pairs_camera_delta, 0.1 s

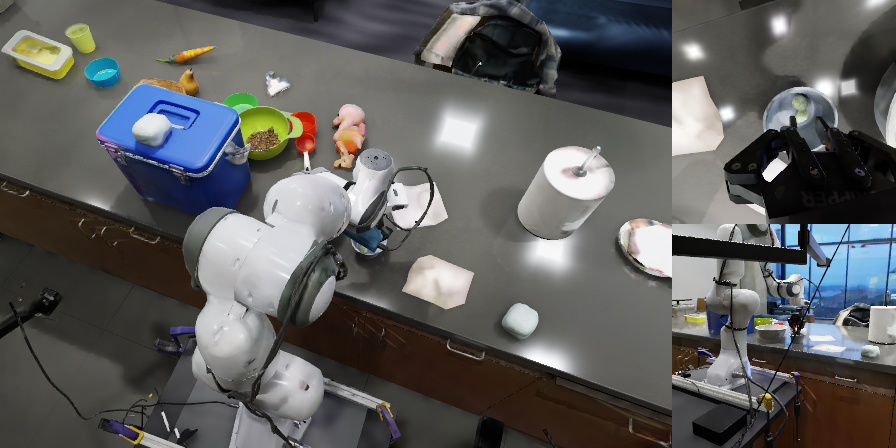R 85 35 1242, 0 51 86, -81 -51 30, 32. Camera 1141, 0 -52 -86

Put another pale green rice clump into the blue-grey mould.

position x=-23 y=-32 z=-45 rotation rx=-0.5 ry=-1.3 rz=-2.2 grip=+1
